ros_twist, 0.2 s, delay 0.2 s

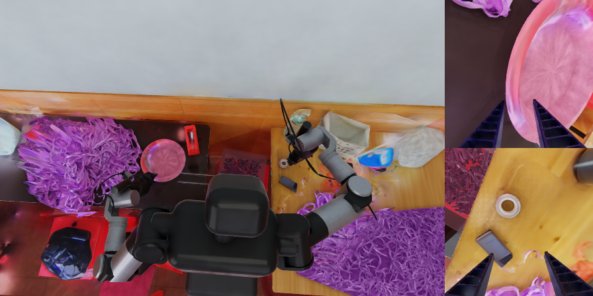R 369 -352 101, -1 0 -100, 53 -85 0, 65. L 256 370 35, 55 -16 -82, 73 -39 56, 39. Camera -1 8 1333, 32 1 -95, 6 -100 1

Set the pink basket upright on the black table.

right_twist: {linear: {x: 0.000, y: 0.000, z: 0.000}, angular: {x: 0.00, y: 0.00, z: 0.00}}
right_gripper: {position: 0.066}
left_twist: {linear: {x: -0.087, y: 0.022, z: 0.216}, angular: {x: 0.00, y: 0.00, z: 0.00}}
left_gripper: {position: 0.040}
